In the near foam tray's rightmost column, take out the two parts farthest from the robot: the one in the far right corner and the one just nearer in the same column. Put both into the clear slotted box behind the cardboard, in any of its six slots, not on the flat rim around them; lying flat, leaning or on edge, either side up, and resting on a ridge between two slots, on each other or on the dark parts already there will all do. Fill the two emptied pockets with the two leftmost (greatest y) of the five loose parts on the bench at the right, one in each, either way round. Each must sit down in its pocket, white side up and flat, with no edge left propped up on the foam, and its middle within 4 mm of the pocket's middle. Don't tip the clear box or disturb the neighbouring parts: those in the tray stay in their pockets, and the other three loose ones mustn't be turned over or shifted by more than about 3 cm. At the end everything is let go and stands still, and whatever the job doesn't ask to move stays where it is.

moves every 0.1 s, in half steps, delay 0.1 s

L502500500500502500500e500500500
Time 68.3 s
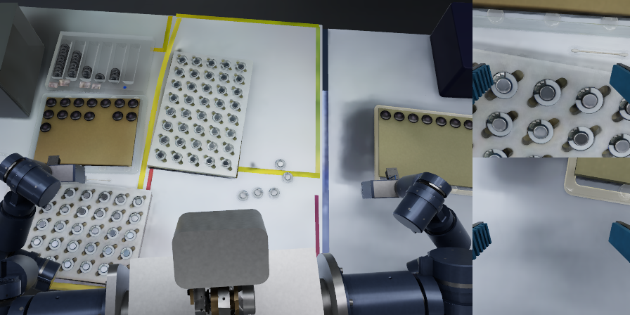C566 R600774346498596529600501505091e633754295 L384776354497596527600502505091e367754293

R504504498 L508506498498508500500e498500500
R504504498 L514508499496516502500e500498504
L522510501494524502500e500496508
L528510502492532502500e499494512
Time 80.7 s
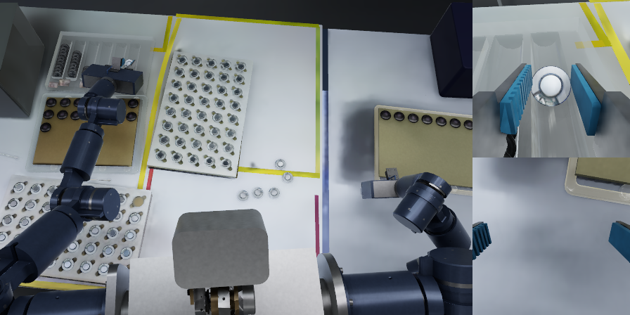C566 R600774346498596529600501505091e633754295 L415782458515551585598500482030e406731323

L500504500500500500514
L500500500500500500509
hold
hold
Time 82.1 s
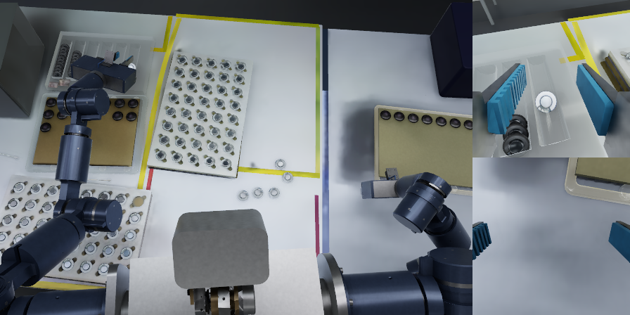C566 R600774346498596529600501505091e633754295 L416764449526551582595504468039e405738318

L512428431496532508500
L506458460498520504500
L501490490
hold
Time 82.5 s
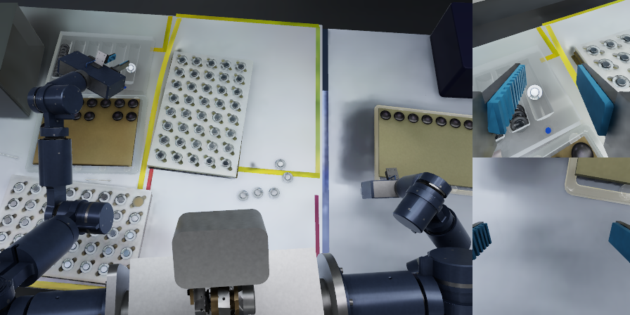C566 R600774346498596529600501505091e633754295 L418754439538554575587507452039e400740317

hold
hold
L504500494500502502500e498504498
L519504481500514506500e490506497
L538506460499530514500e478506497
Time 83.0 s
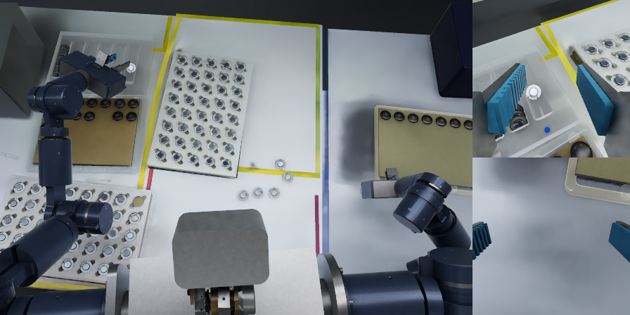C566 R600774346498596529600501505091e633754295 L419754438539555574586508449039e399740317

L558514433499542520500e466508496
L572524408497556524500e456508493
L577538376494568528500e450506493
L575546348494578530500e446506491
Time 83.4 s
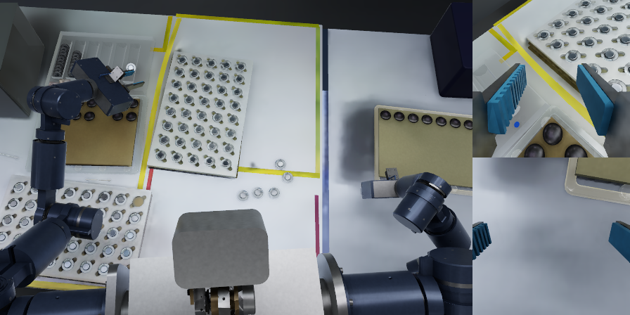C566 R600774346498596529600501505091e633754295 L432757421553563557560519422039e392741317

L565558317492588532500e445504489
L546564294490594529500e445502489
L521564281486596527500e445500487
L493558277485594523500e449498487
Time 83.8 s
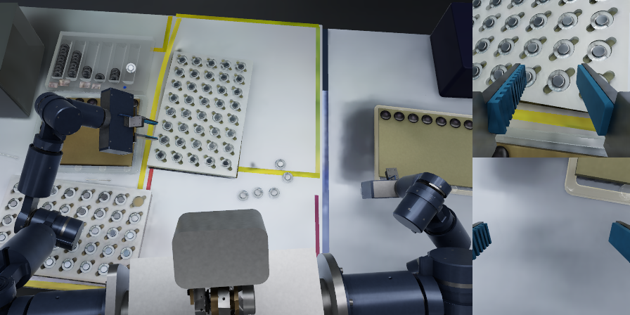C566 R600774346498596529600501505091e633754295 L445769381561578513493521402039e380742314

L471546286483590517500e453498485
L455534311481580513500e461498488
L449520345483566509500e469496490
L455512385486550505500e477498491
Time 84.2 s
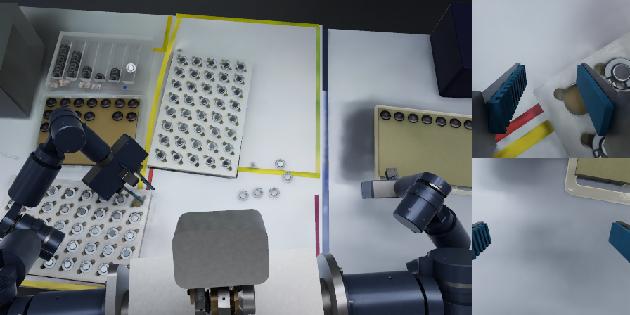C566 R600774346498596529600501505091e633754295 L439778339545584468434507425039e371742312

L470506434492528504500e486498495
L487500475496510502500e494498500
L498500496
hold
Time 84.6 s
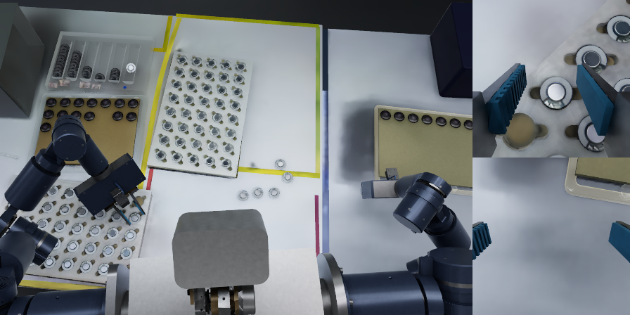C566 R600774346498596529600501505091e633754295 L434779327536582456422501438039e368741311

hold
hold
L494512500
L492522502
L494516500
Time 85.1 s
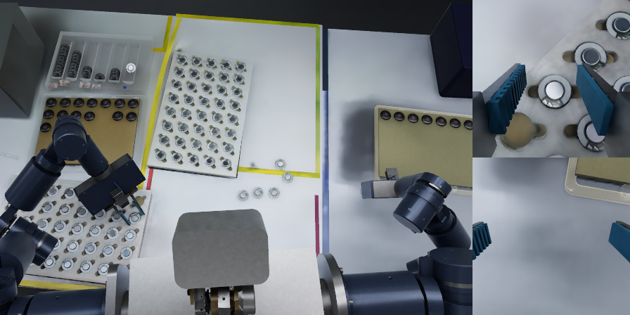C566 R600774346498596529600501505091e633754295 L433781327536582456421501438039e368742310

L496510500
L496512500
L498512500
L500508500
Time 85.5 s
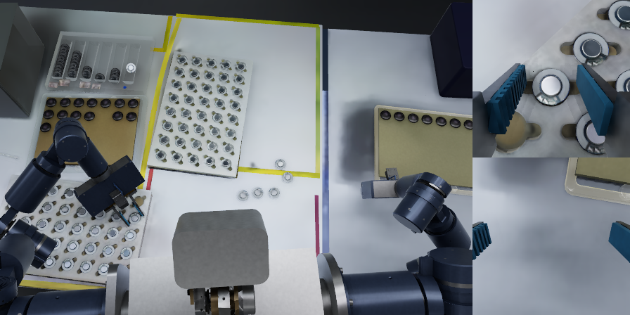C566 R600774346498596529600501505091e633754295 L432783327536582456421501438039e368743309

L500506500
L500506500
L500506500
L500504500
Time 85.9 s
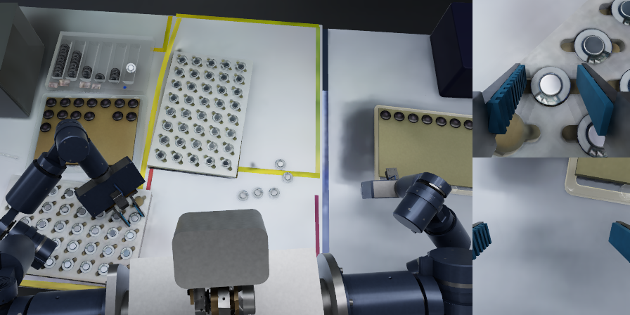C566 R600774346498596529600501505091e633754295 L432785327536582456421501438039e367743309

L500502500500500500473
L500502500502500500473
L498502498500500500482
L498498500500500500482
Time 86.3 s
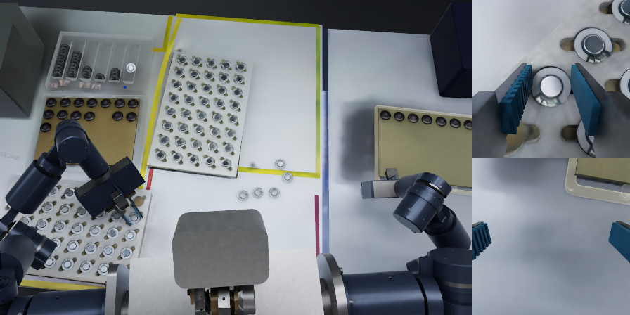C566 R600774346498596529600501505091e633754295 L432785327536582456421502438030e367743309

L498498500500500500482
L500476500
L500454500
L499448512500492500490
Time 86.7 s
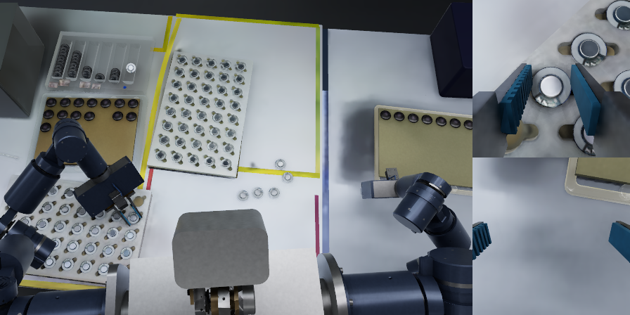C566 R600774346498596529600501505091e633754295 L432782326536582456421501438030e367742309

L498452526500484498490
L499474518500490498490
L498492504e490490503
Le492492502
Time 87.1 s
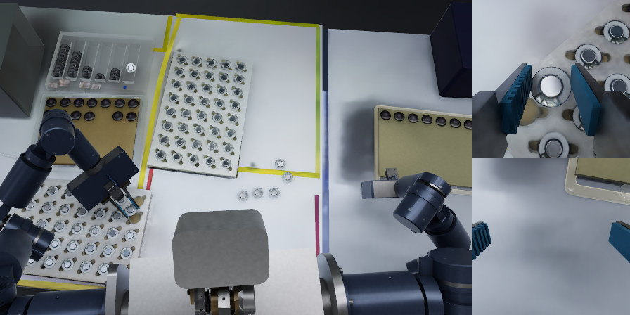C566 R600774346498596529600501505091e633754295 L432774330540582458426502433030e366739311

hold
hold
hold
L505502512502494500490e502498502
L517504547502478502490e508498506
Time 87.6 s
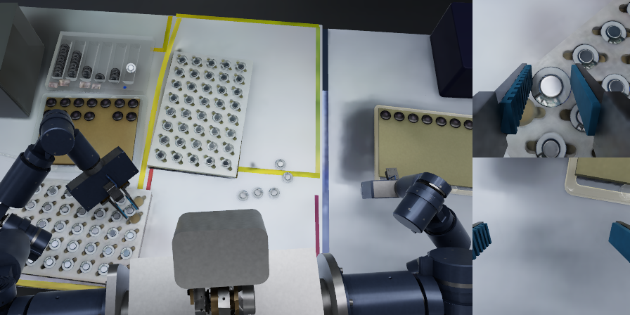C566 R600774346498596529600501505091e633754295 L431774330540582459426502432030e365738312

L529506594504456502490e517494513
L536504640506436500490e523494517
L531504680506420500490e531490522
L518502707506410498490e537486526
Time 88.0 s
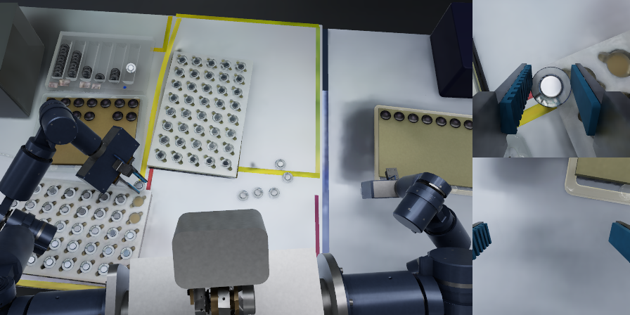C566 R600774346498596529600501505091e633754295 L437776353551584479457503410030e369737314

L497500724506404496490e541484526
L473500729504400494490e546482529
L453500720505400490490e548480529
L438500701507406490490e549478527
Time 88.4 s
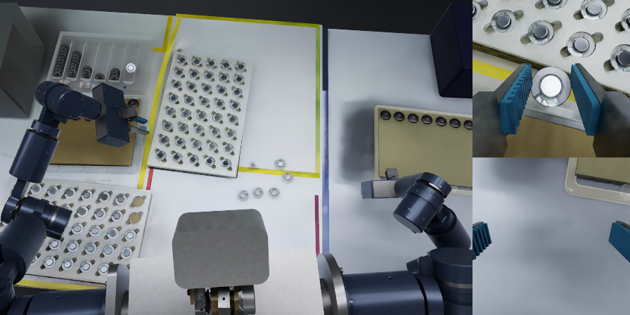C566 R600774346498596529600501505091e633754295 L434776401553582521530505405030e378734320

L432502674507416490490e551474525
L435504644509426490490e549474523
L445508617509436490490e547474519
L459508592509448490490e543474519
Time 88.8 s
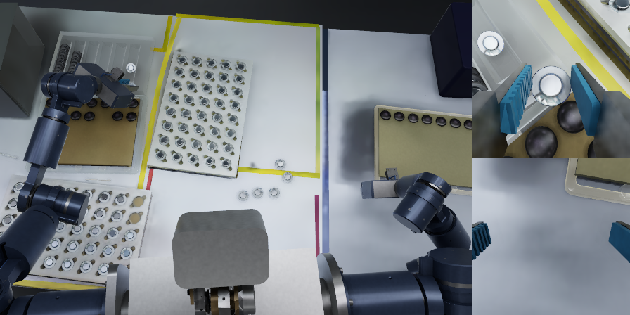C566 R600774346498596529600501505091e633754295 L420778435536577553580504440030e388729325

L472506568506458492490e537476514
L485502549506470494490e531478512
L494500534506482496490e524484507
L499500518504490496490e512492505
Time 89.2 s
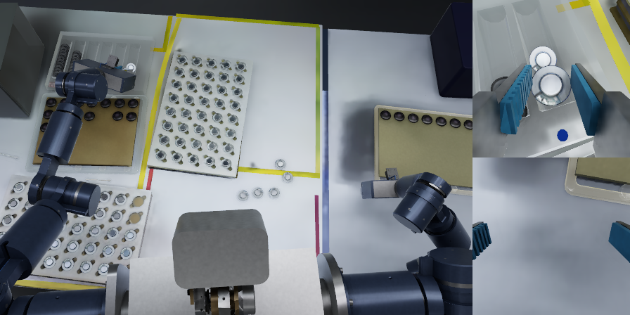C566 R600774346498596529600501505091e633754295 L414780449523572565594501465030e395725328

L502498506e504498502
hold
hold
hold
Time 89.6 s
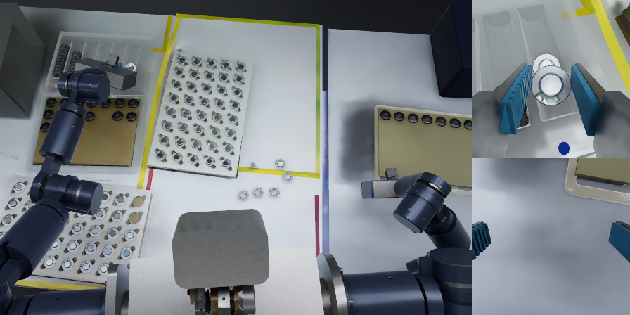C566 R600774346498596529600501505091e633754295 L414779450522571567595501468030e397724328

hold
L502510498
L508520494
L508516494
L504514496
L502510498
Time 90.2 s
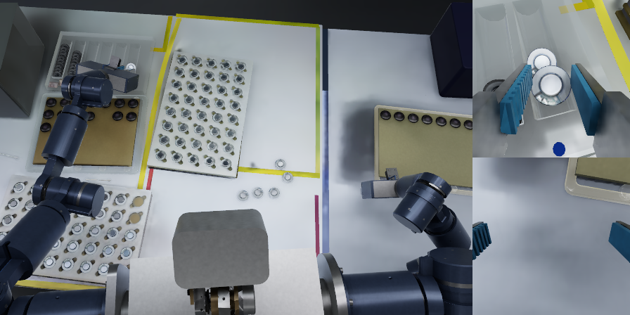C566 R600774346498596529600501505091e633754295 L415782450522571567595501468030e397725327

L500508500
L500504500500500502514
L500500500500500502509
hold
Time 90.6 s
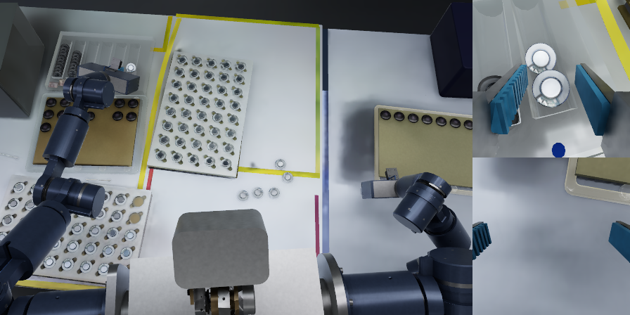C566 R600774346498596529600501505091e633754295 L416783450521571567595501469039e398726327

hold
hold
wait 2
L500482500
L500464500
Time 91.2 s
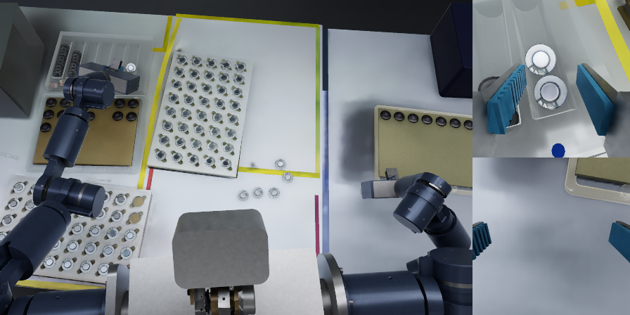C566 R600774346498596529600501505091e633754295 L416783449521571567595501468039e398726327

L515442485500508500500
L528426468498516500500
L541422454498526502500
L549422447498532504500
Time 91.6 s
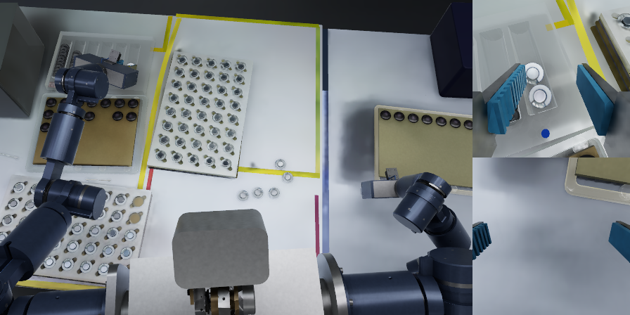C566 R600774346498596529600501505091e633754295 L420769445527571565592502460039e398727327

L528456468498518502500
L506488492
hold
hold
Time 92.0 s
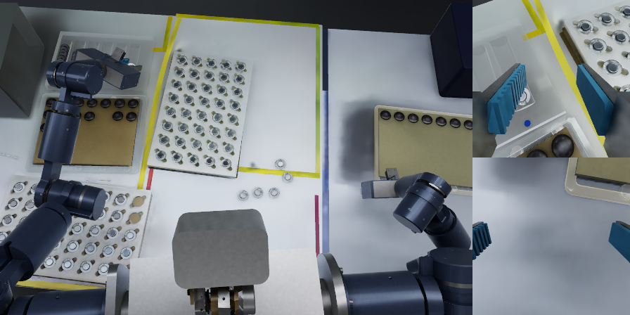C566 R600774346498596529600501505091e633754295 L426761440533572561587502450039e398727326

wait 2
L527508488500510502500e504506498
L595526451496534508500e516510495
L676548398491562514500e533514492
L734560339489588515500e549518489
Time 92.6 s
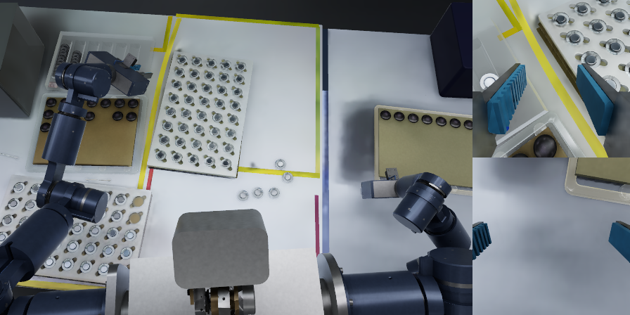C566 R600774346498596529600501505091e633754295 L439765432540575553576505435039e400728326

L751564284489606513500e557520485
L735554243489614511500e561518484
L628528341494566506500e537510490
L599518342494564502500e535508488
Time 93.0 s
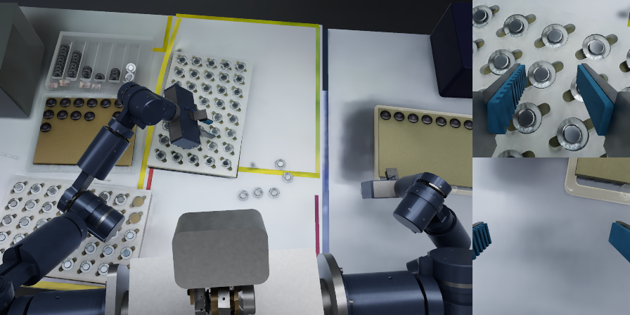C566 R600774346498596529600501505091e633754295 L486776390556582511513504401039e411732323

L613520284494588502500e547510485
L595512289494580500500e545510483
L548504371498548500500e525506489
L515502451498518500500e510502497
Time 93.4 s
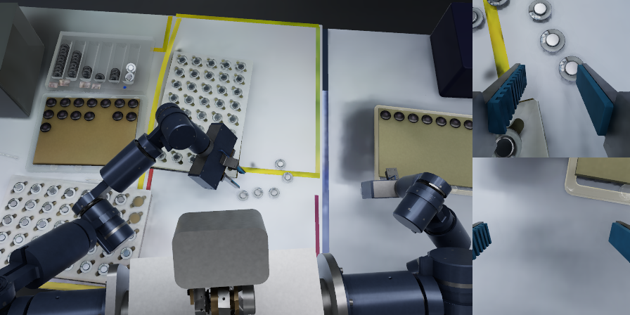C566 R600774346498596529600501505091e633754295 L505779352552583479462501408039e419734321

L502500492
hold
hold
hold
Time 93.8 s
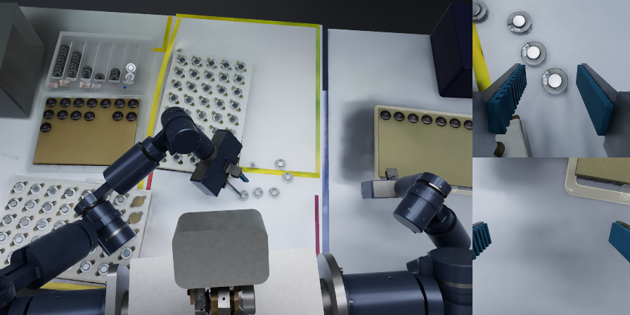C566 R600774346498596529600501505091e633754295 L506779349552582477457501410039e420734320

L502512496500500500507
L506522492500500500507
L507526490
L506522494
L506522494e488500505
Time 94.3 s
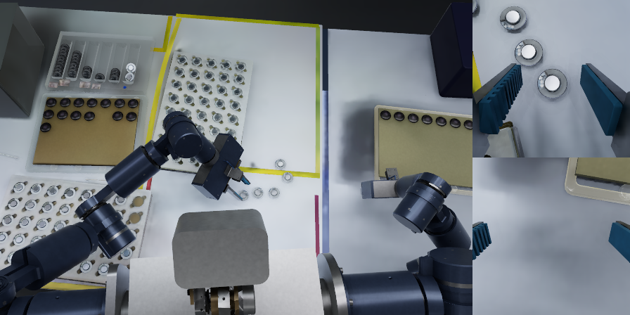C566 R600774346498596529600501505091e633754295 L507783347551582476457501410045e420736319

L506524494e486500505
L502522496
L502518496
L502518496
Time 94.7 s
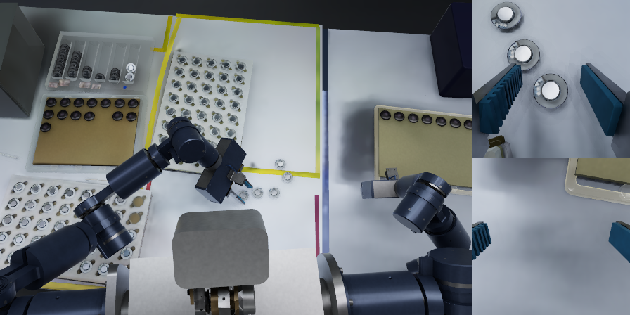C566 R600774346498596529600501505091e633754295 L509787346552582476457501410045e419736319

L500514498
L500510500
L500506500
L500506500
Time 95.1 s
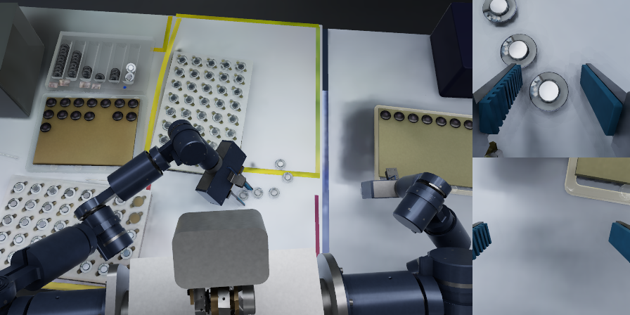C566 R600774346498596529600501505091e633754295 L509790346552582476457501410045e419737318

L500504500
L500504500
L500502500500500500466
L500500500500500500466
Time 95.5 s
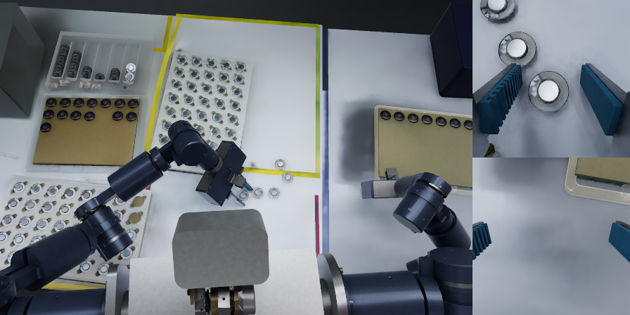C566 R600774346498596529600501505091e633754295 L509791346552582476457501410037e419737318

L500500500500500500483
L500500500500500500483
L500500500500500500483
L500476500
L500452500
L500444502
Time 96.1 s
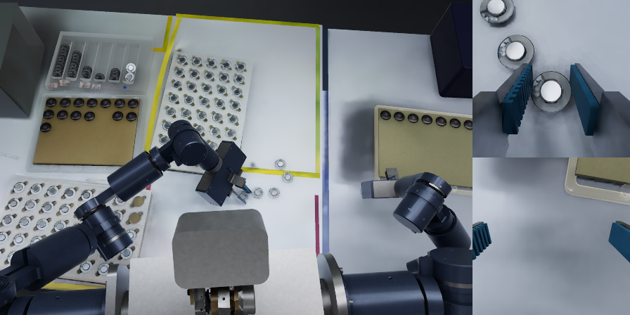C566 R600774346498596529600501505091e633754295 L509788345552582476457500410029e419736319

L500444502
L480432495502508500490
L459420490502516500490
L470454496500510500490e479474523
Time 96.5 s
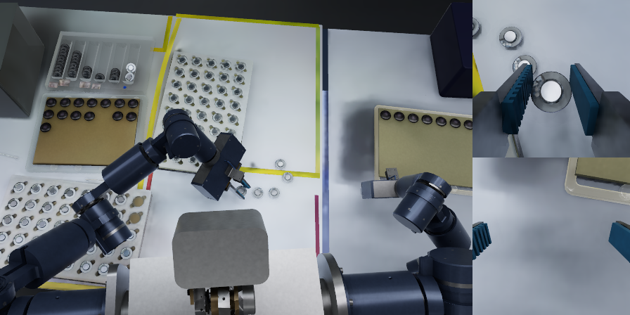C566 R600774346498596529600501505091e633754295 L506774344551582474453501412029e418733322

L492488500e487488511
hold
hold
hold
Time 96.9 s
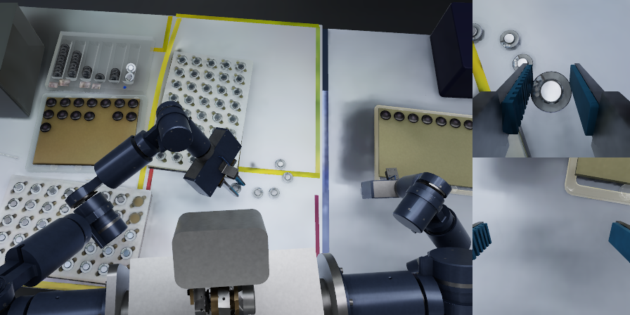C566 R600774346498596529600501505091e633754295 L504770344550582473451501413029e414730324

L486504501500502500490e490504501
L444514497498508500490e460516500
L390526490496516498490e422530493
L345532479496520498490e391540486
L316530467498524500490e369538474
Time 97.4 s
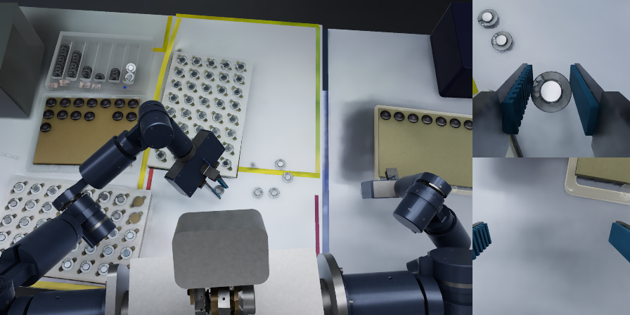C566 R600774346498596529600501505091e633754295 L488774343548581468443501418029e404734323

L304524454500528500490e364528466
L309516445502530502490e366518458
L329508442502528502490e382506457
L367502448502522502490e410500463
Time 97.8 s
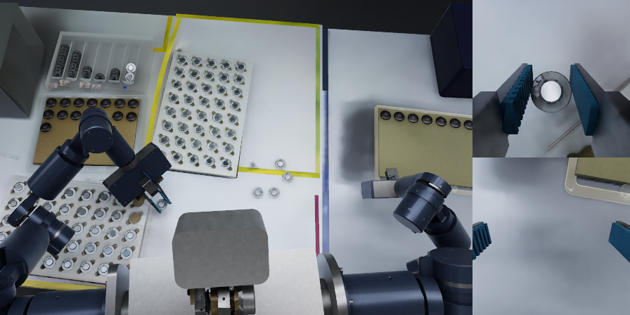C566 R600774346498596529600501505091e633754295 L448778333540582459427502432029e378739317

L418500467500512502490e445498475
L469500486e481498491
L494500498
hold
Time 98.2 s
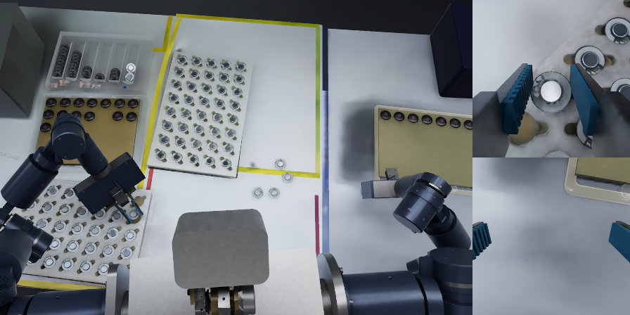C566 R600774346498596529600501505091e633754295 L434778327536582456422501438029e366739312

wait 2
L496512498
L494524498
L496518498
L498514498
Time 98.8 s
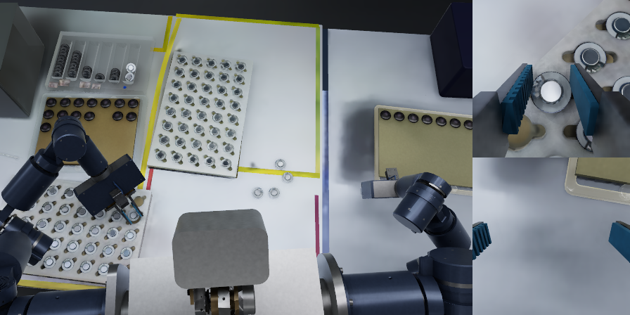C566 R600774346498596529600501505091e633754295 L433780327536582456422502438029e366740311

L498514498
L498512500
L500508500
L500506500
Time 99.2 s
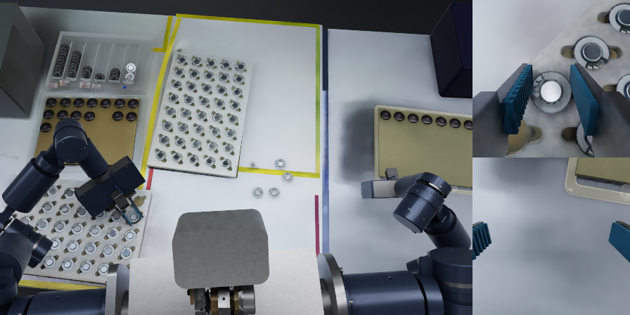C566 R600774346498596529600501505091e633754295 L433783326536582456422501438029e366741310

L500506500
L500506500
L500504500
L500502500500500500514
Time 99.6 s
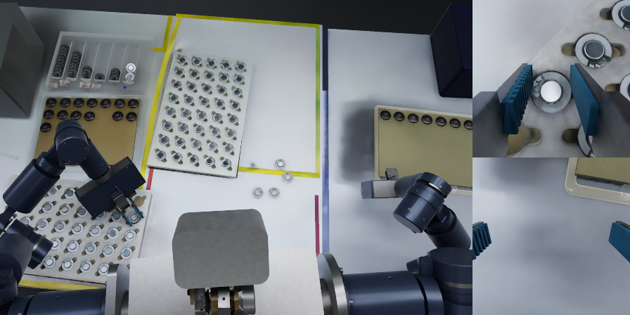C566 R600774346498596529600501505091e633754295 L433784326536582456422501438029e366742309

L500500500500500500510
hold
hold
hold
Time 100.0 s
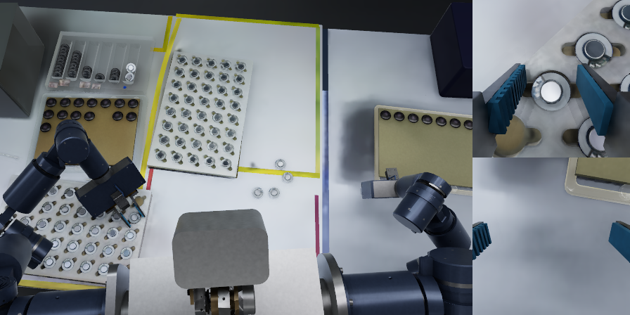C566 R600774346498596529600501505091e633754295 L433784326536582456422501438039e366741310

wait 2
L500480500
L500460500
L520438507502494500500
L541424510502486500500
L528452508500490500500
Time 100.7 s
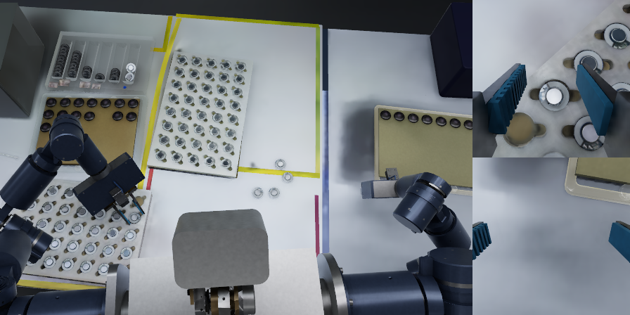C566 R600774346498596529600501505091e633754295 L435775327537582457424501435039e366739312

L508486502
hold
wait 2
L508502504e506500502
L535506516498494498500e521502509
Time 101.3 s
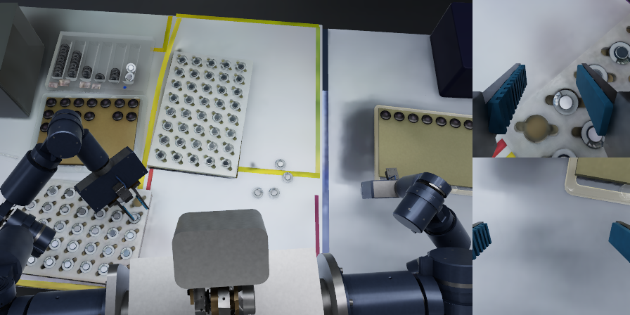C566 R600774346498596529600501505091e633754295 L438771328539583459426501433039e369737315

L570510530496488494500e543504517
L602514542494482494500e565504524
L625518549492480494500e583498527
L643522552492480496500e596492530
